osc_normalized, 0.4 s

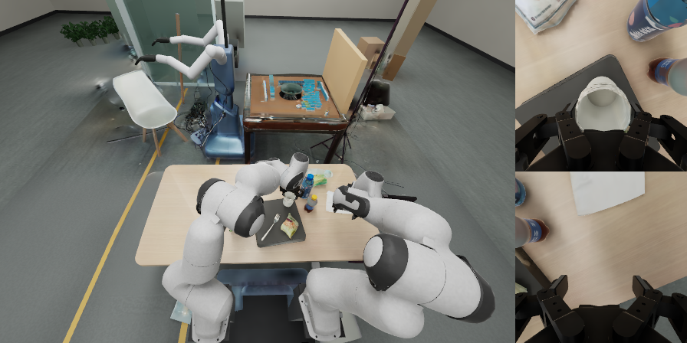R 352 -417 185, 0 0 -100, -43 -90 0, 85. L 493 -156 144, 0 0 -100, -36 -93 0, 62. Camera -108 70 1106, 63 -3 -78, -2 -100 3

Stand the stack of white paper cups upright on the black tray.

[0.000, 0.000, 0.000, 0.000, 0.000, 0.000, -1.00, -0.002, -0.002, -0.076, 0.000, 0.000, 0.000, -0.46]
